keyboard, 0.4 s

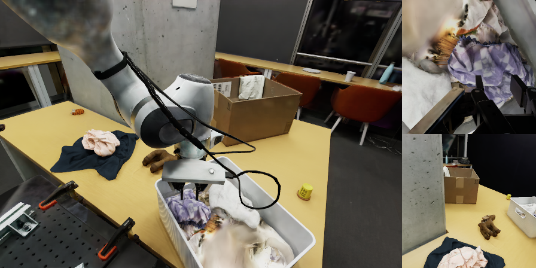R -3 458 391, 0 100 -1, -100 0 1, 40. Camera 619, 4 53 85, 100 -7 0

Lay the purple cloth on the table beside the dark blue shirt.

> d1 s1
